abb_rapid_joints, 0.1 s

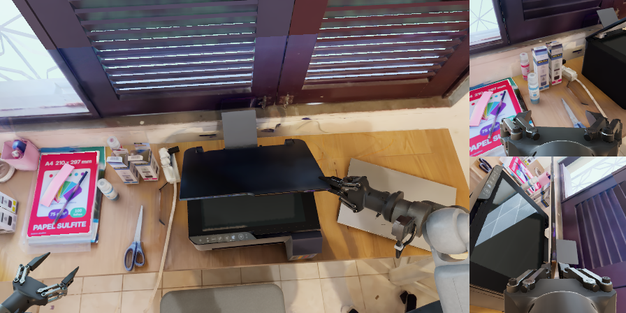R joints 71 -20 -95 110 20 27 -53, 449 -301 325, 57 70 -43, 57 4 82, 13. L joints 113 -54 -96 -130 -34 41 56, 307 375 247, 72 -39 -57, -47 -88 0, 89. Camera 136 -53 1203, 41 -3 -91, -7 -100 0
T_ROB_R: MoveAbsJ [71.0,-20.5,-95.3,110.1,20.0,27.2,-53.3], vmax, fine, tool0;
T_ROB_R: g_MoveTo 13.3;
T_ROB_L: MoveAbsJ [113.4,-53.7,-96.3,-129.7,-33.6,41.0,56.1], vmax, fine, tool0;
T_ROB_L: g_MoveTo 88.9;

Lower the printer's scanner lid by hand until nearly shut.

T_ROB_R: MoveAbsJ [70.5,-36.7,-101.2,116.1,0.8,37.0,-39.9], vmax, fine, tool0;
T_ROB_R: g_MoveTo 12.2;
T_ROB_L: g_MoveTo 89.4;
